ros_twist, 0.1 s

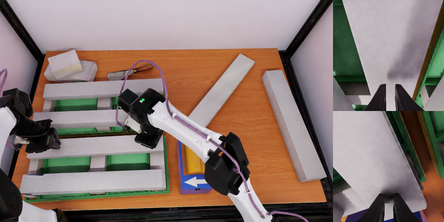R 286 34 94, -3 -3 -100, 91 -41 -1, 8. L 264 355 103, -1 -26 -97, 100 5 -3, 9. Camera -6 1 870, 47 -2 -88, 0 -100 2

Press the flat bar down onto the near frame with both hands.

right_twist: {linear: {x: -0.010, y: -0.012, z: -0.050}, angular: {x: -0.13, y: 0.06, z: 0.00}}
right_gripper: {position: 0.008}
left_twist: {linear: {x: -0.018, y: 0.002, z: -0.045}, angular: {x: -0.01, y: 0.09, z: 0.00}}
left_gripper: {position: 0.008}
